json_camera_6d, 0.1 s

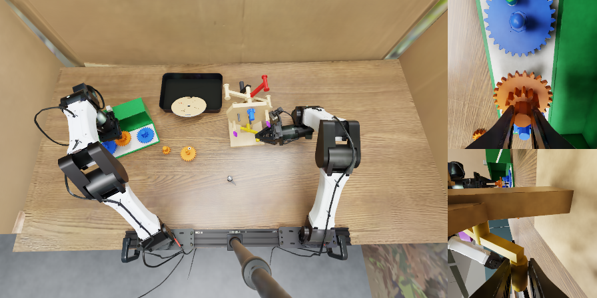R 133 -47 893, -97 15 20, 24 30 92, 15. L -403 -52 874, 2 33 94, -34 -89 31, 16. Camera 893, -1 -33 -94
{"right": {"position": [0.133, -0.047, 0.893], "rotation": [-0.083, -0.941, 0.329, 0.237, 0.302, 0.923], "gripper": 0.015}, "left": {"position": [-0.403, -0.052, 0.874], "rotation": [-0.939, 0.331, -0.096, -0.344, -0.885, 0.313], "gripper": 0.016}}

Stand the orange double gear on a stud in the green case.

{"right": {"position": [0.133, -0.047, 0.893], "rotation": [-0.082, -0.941, 0.329, 0.236, 0.302, 0.923], "gripper": 0.000}, "left": {"position": [-0.402, -0.049, 0.882], "rotation": [-0.940, 0.329, -0.095, -0.342, -0.883, 0.322], "gripper": 0.002}}
